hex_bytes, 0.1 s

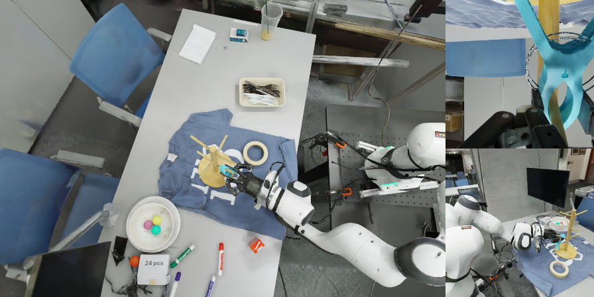R 10 916 172, -79 32 52, -54 1 -84, 33. Camera 1059, 0 96 28, 100 0 0

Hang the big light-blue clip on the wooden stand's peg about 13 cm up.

800800800800800800ED5
